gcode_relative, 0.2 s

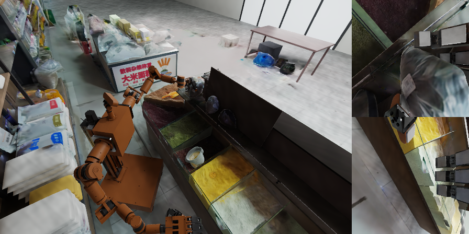R 684 -486 244, 9 28 -96, -79 61 11, 81, tips -132 -43 139, -182 -132 129, -161 -164 127, -137 -191 114. L 590 785 422, 50 -43 -75, -49 57 -66, 55, tips -128 42 142, -183 150 121, -151 172 119, -64 132 104. Base. Head 50 38. Camera 669 -810 1517, -13 71 -69, 98 18 0

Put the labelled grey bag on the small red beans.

T1 G91 G1 X0.0 Y0.0 Z0.0 A0.0 B0.0 C0.0 S80.4
T2 G91 G1 X-0.3 Y0.1 Z11.7 A0.0 B0.0 C0.0 S47.7
T2 M100 (middle) 0.9 -1.0 -0.4
